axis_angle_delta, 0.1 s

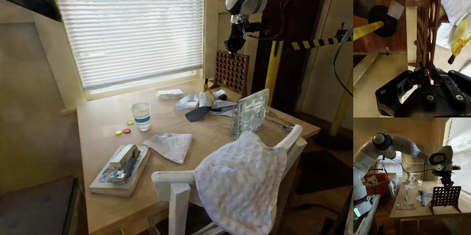R 725 -259 230, 16 -6 -98, 33 94 0, 15. Camera 167 734 441, 64 -61 -47, -71 -70 -6

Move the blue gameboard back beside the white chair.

position: -0.1 -0.1 0.0; rotation: -0.35 0.84 -0.42 0.4; gripper: 0.0
